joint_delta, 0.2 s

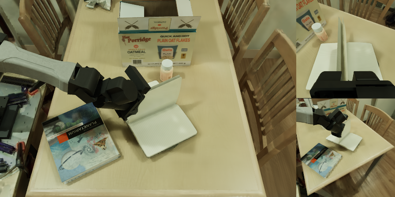R joints -10 126 109 -37 -29 -31, 534 -35 102, 59 38 -71, 51 -86 -3, 2. Camera 574 -486 825, 1 57 -82, 100 -1 0

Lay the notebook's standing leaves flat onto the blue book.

R510476522437558524498
